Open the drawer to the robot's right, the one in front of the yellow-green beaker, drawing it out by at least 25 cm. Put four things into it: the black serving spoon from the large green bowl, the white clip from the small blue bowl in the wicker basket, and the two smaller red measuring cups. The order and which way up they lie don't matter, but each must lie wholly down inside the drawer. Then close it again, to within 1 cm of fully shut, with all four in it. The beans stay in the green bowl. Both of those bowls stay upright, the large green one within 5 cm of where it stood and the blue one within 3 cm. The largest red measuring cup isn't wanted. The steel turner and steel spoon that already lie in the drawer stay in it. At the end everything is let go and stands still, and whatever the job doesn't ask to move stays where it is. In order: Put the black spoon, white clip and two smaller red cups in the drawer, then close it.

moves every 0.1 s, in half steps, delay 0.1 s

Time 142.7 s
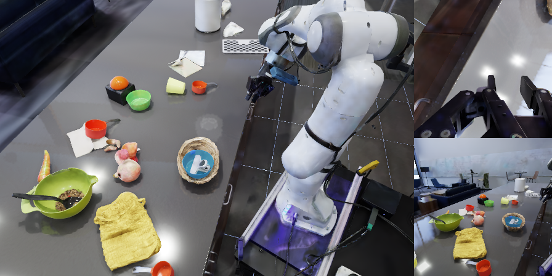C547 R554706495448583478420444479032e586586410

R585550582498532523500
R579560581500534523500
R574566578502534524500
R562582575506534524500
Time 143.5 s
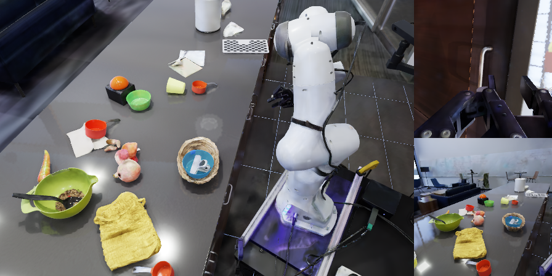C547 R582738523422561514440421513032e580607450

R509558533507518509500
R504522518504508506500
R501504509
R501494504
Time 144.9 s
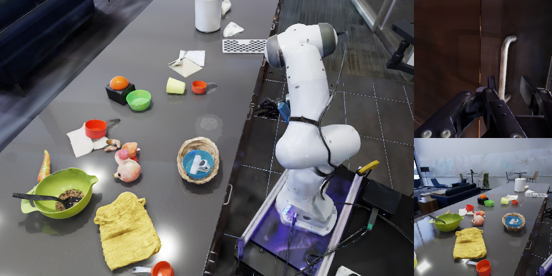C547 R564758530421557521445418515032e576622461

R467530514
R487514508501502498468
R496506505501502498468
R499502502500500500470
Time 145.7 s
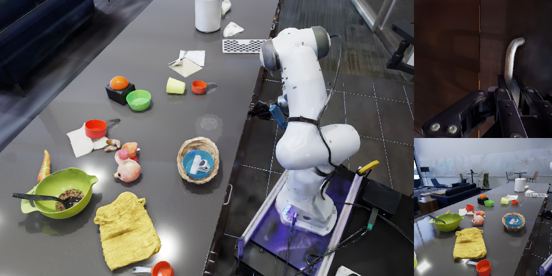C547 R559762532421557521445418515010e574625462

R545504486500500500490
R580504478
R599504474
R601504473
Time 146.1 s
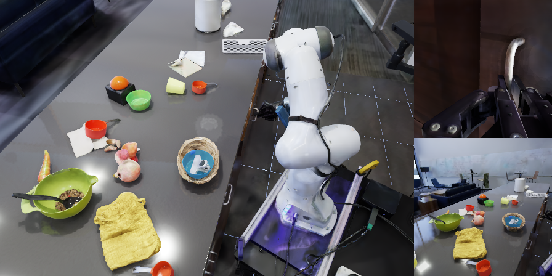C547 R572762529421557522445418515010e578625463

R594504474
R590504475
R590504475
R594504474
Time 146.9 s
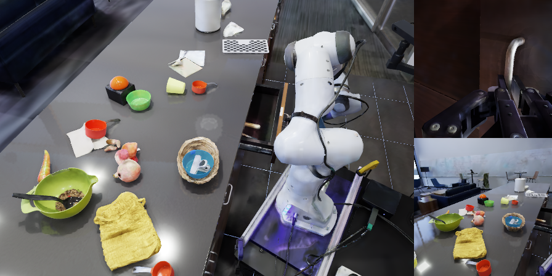C547 R610761518421557522445418515010e597630465

R587502476
R566504481
R545504486
R517502495500500500522
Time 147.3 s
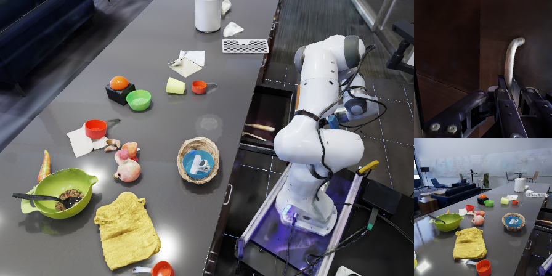C547 R625761514421557522445418515009e605633465

R501502498500500500522
R498502499500500500522
R497500501500500500514
R499500502500500500505
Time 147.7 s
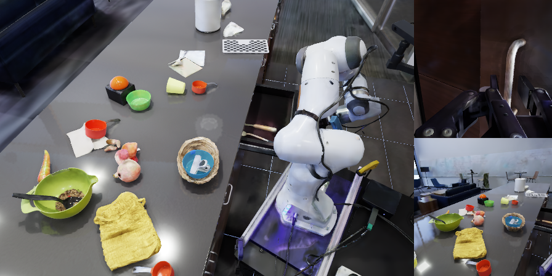C547 R625762514421557522445418515032e606634465

hold
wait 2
R518480496
R538462490500498500500
R531414490501490496514
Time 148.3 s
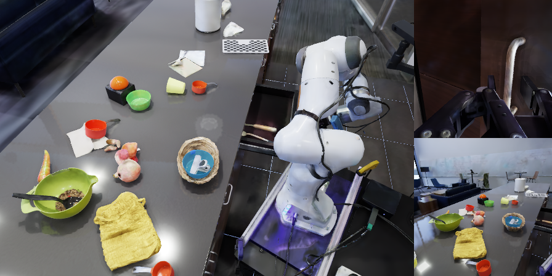C547 R629759513421558522444419515032e605630464

R513384494503484492514
R474366495503478486512
R451372489503476486500
R414406478505474487500
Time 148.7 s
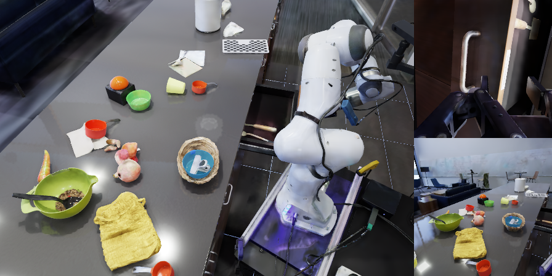C547 R626733513423563512437422504046e599616455

R394430470507476487500
R374454461508478488500
R372458460508478488500
R376456462508478488500
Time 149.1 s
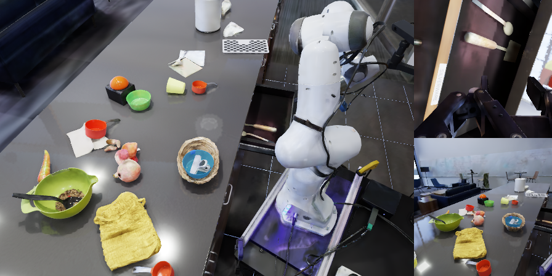C547 R602721507427568503432428488046e588599439

R377456464508478488500
R373456463510480491500
R376458462508480490500
R377460462508478488500
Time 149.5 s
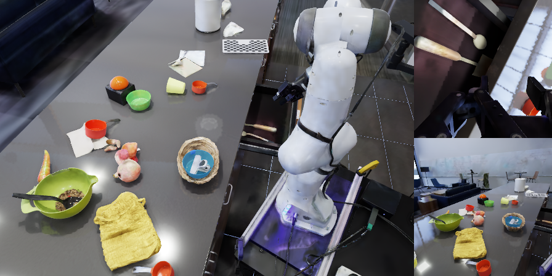C547 R576712500432573496430434472046e587587417

R375460464508478488500
R374464459510480491500
R380468455510480491500
R381470453512478491500
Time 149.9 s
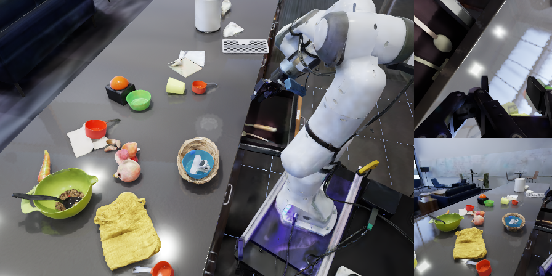C547 R549704492438578491432441457046e593584402

R377470452512478491500
R378474448512478491500
R382474445513478492500
R381476440513480494500
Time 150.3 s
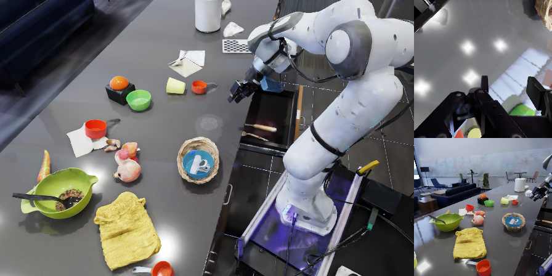C547 R523698482444582487438449441046e595583394

R382480439512480496500
R383484435512478496500
R385486435513478498500
R384488431513480498500
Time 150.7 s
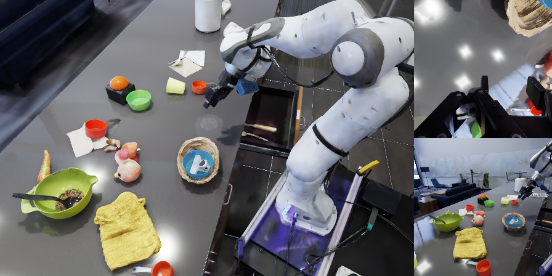C547 R499694468449585486448456427046e593583393

R385492429513480498500
R387494425515480499500
R388496426515480501500
R392500423515480501500
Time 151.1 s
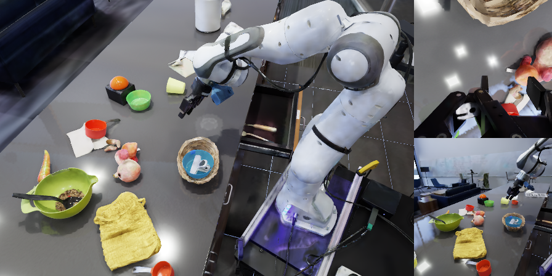C547 R475693452451586486460464416046e586583393

R390500420513478500500
R389498420513480500500
R390500420515480501500
R392500421515480501500
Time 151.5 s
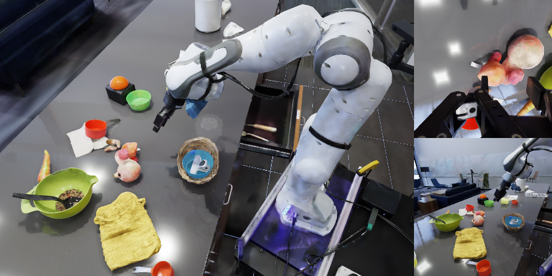C547 R452693434453587487474472407046e575584395

R391500419515478501500
R390498422515478501500
R388500422515480501500
R388500422515480501500
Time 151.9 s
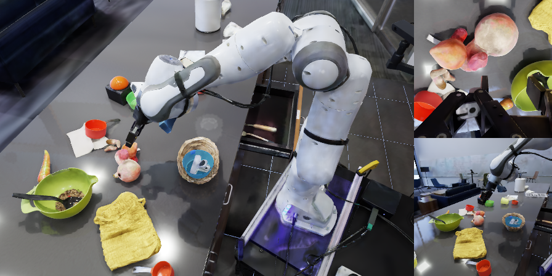C547 R430693416454588488490481402046e561587396

R388498422515480501500
R388498422513480500500
R389498420513478500500
R389498420515478501500
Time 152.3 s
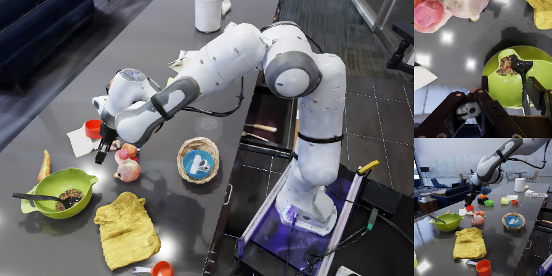C547 R407693398455589489506491401046e545595396

R388498422515480501500
R395520433513484500500
R399540443508486501500
R428554474506492500500
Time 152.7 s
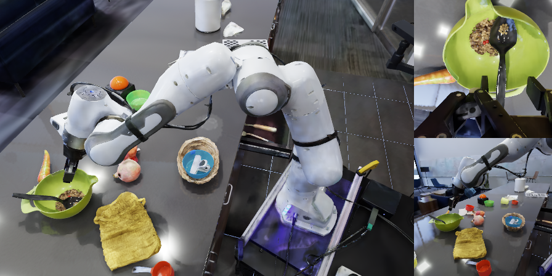C547 R386697383456589490519499402046e529606393

R453552489
R482522502
R494502500
R499490502
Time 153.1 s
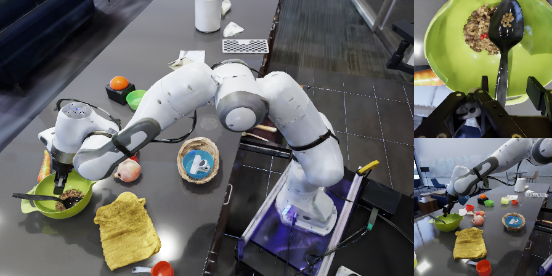C547 R380705382456589491520500402046e521615392

R501494503
hold
hold
hold
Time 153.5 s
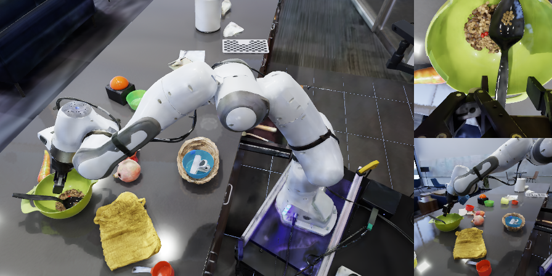C547 R380704382456589491520500402046e521615392

hold
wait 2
R481518493500502500500
R460534486500504500500
R433560478500508500500
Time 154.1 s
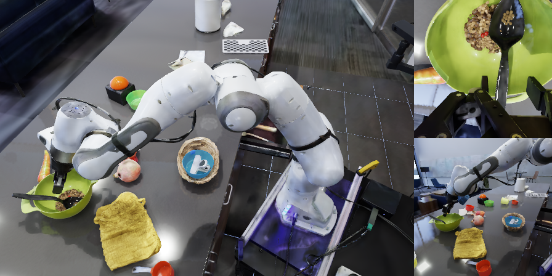C547 R378707381456589492519500402046e519620391

R421572478500508500500
R437562486
R457546495
R482518502500502500460
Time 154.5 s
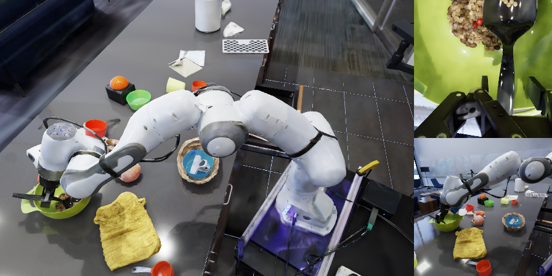C547 R366720377456589493515500401046e510635389

R494502500501500498460
R499498497500500500460
R498502499500500500466
R497504501500500500475
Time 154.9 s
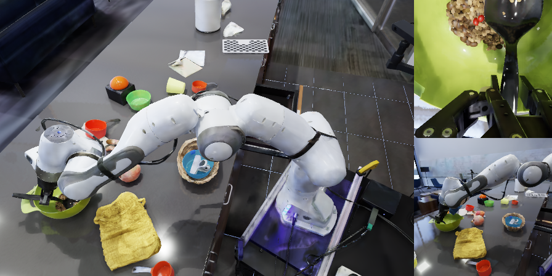C547 R365720377456590494515500401020e509638388

R499504502500500500480
R500484500500500500480
R500464500500500500480
R506430500
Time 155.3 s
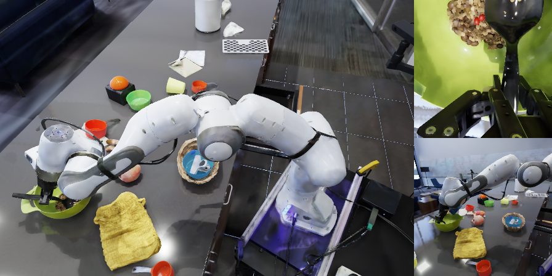C547 R365718378456589494515500401020e510635389

R517412500
R533404501
R548406502
R550416503
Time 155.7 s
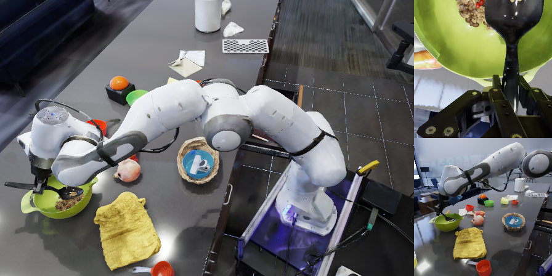C547 R370699378456590494515501401020e515624389

R548426502
R533452501
R523468500
R511486500
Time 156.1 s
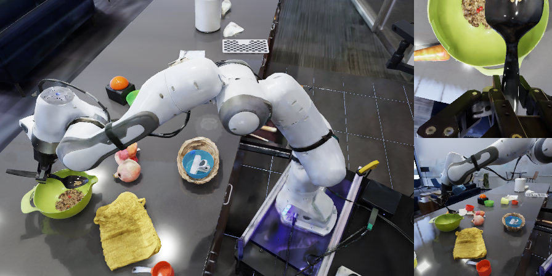C547 R377687379456590494515501401020e523613389

R505494498
hold
hold
R501496498
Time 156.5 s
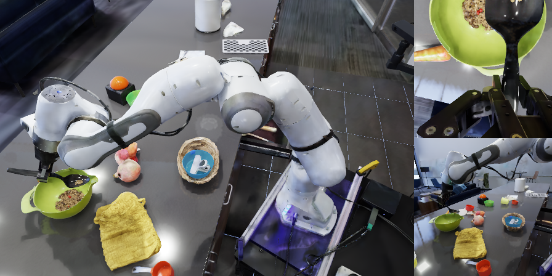C547 R378687378456590494515501401020e523612389

hold
hold
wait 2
R522500516498506499490
R544502533499512497490
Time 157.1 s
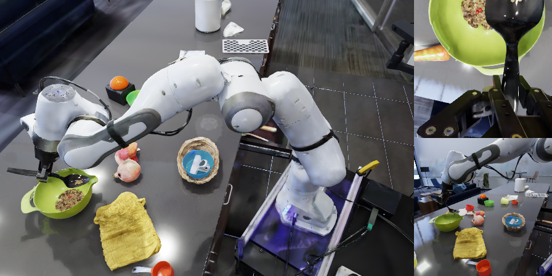C547 R378687379456590494514500401020e526610390

R581502559499520496490
R600502570498526493490
R614504579498528493490
R616504584498530493490
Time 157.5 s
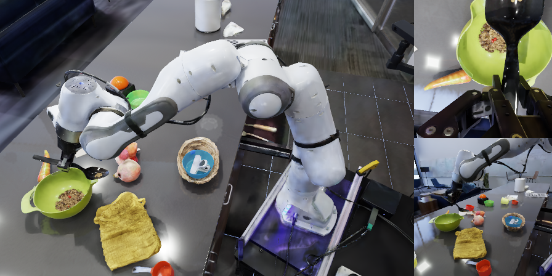C547 R397687393460592499496498400020e538599392

R616506584498530495490
R617506582498530493490
R615504582498530493490
R615502584498530493490
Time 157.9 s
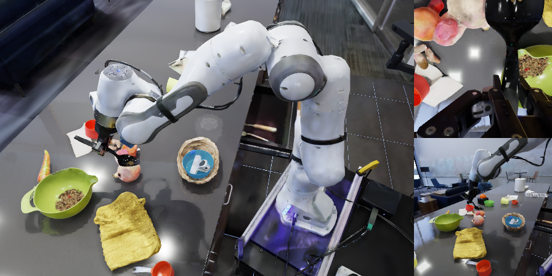C547 R421688410466594505474496404020e555590394

R616502584498530493490
R616504584498530493490
R615504582498530493490
R615506584498530493490
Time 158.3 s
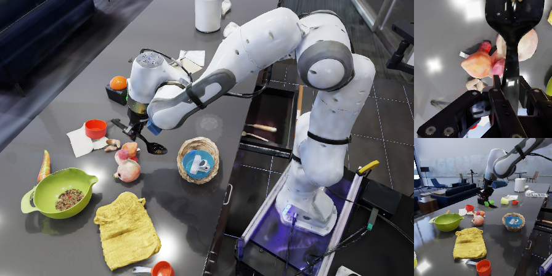C547 R445689428472596510453496412020e570585396

R615506584496530492490
R615506582496530494490
R613506581496530494490
R615506584498530495490
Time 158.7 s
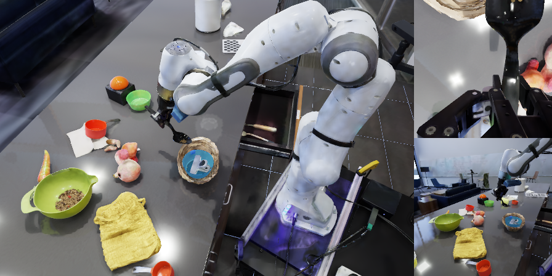C547 R470691445479597512434496425020e584583396

R613508583496530494490
R613508583496530494490
R615510584496528494490
R613510583496528494490
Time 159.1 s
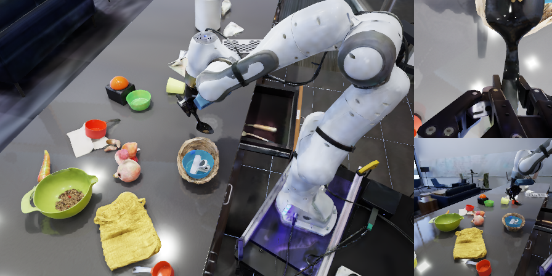C547 R494693462486598513419496441020e594583395

R613512583493530495490
R612512585493530495490
R614512585495528496490
R613514583494528498490
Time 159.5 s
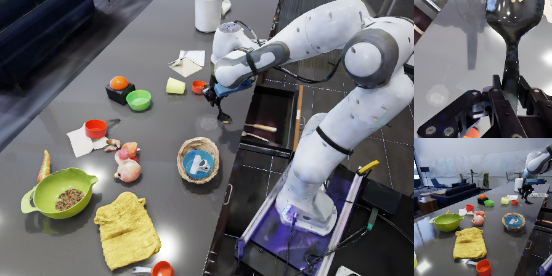C547 R517695479491599510408496461020e598584394

R613516583492530497490
R612518585492530497490
R609516588492528497490
R609516586492528497490
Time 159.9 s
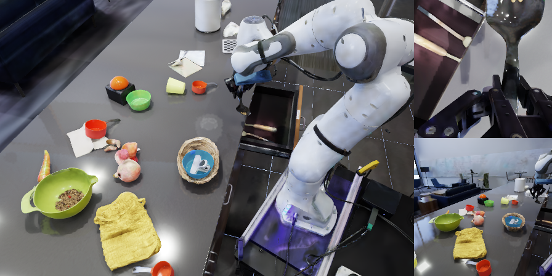C547 R541699496494600507402496482020e596584397

R611518587491530497490
R609518586490530499490
R609518588492528499490
R611518588492528499490
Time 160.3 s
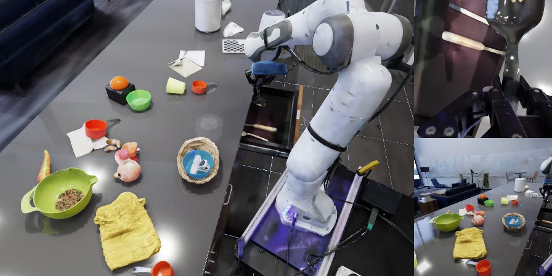C547 R565703513496600502400496504020e587585407

R611518587492530499490
R609518588490530499490
R609522588490528499490
R607526587492528499490
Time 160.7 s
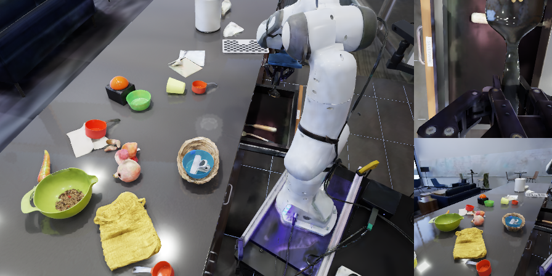C547 R588708529497600496404498527020e575591425

R595556579494524500490
R582582568494520500490
R551616548494514498490
R526630533496508499490
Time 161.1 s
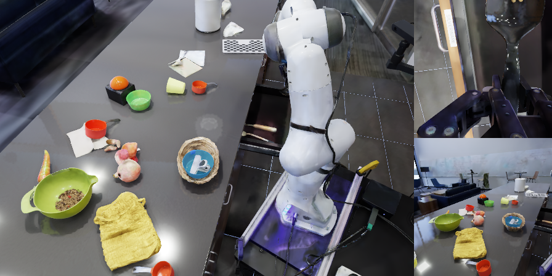C547 R606724542496600492409500542020e569605445

R503636516
R501636509
R501618509
R500598511
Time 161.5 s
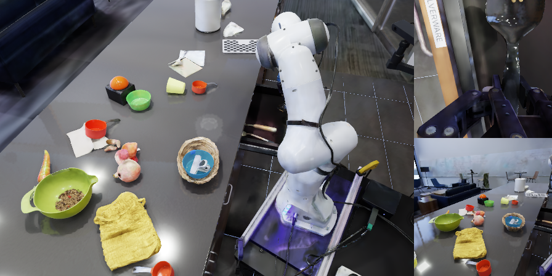C547 R607752542496600491410501543020e568619457

R500564511
R501544509
R500518506502500501514
R498502506502500501512
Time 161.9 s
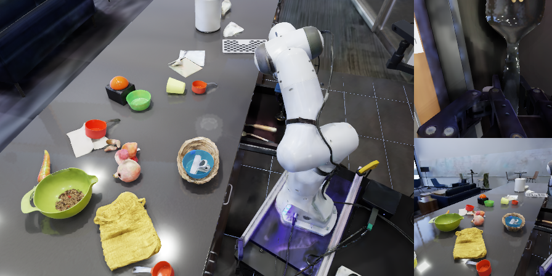C547 R607763543496600492410500543020e569626462

R501496504500498500512
R501496503500498500506
hold
hold
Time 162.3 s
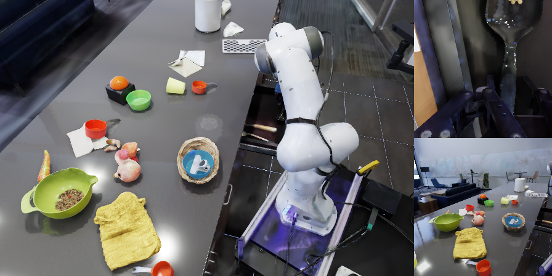C547 R607762543496600492410500543032e569627462

hold
hold
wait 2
R500474500
R500450500
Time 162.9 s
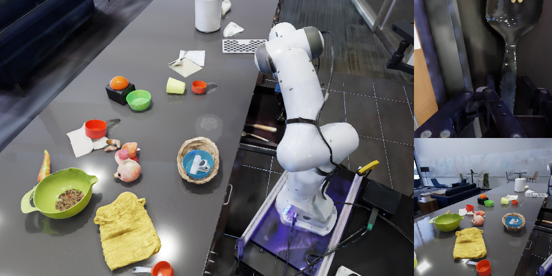C547 R607761544496600492409500542032e569624461

R496406499
R498386495
R496372494
R492370493500498500500
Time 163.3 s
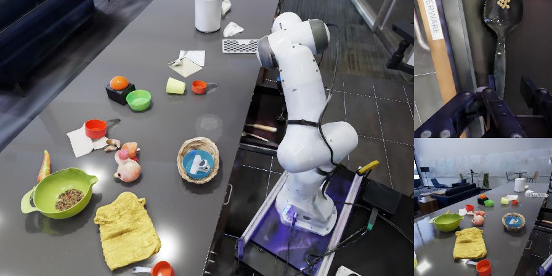C547 R607739545496600492409499542032e569614454

R469374493501484498500
R448380492501474498500
R414408491501458498500
R400430490500448500500
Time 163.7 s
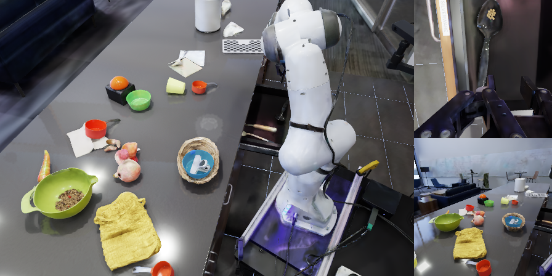C547 R596714544498600493403500524032e569603443

R388460492502442501500
R386474493502440501500
R388484492502440501500
R386486493504442501500
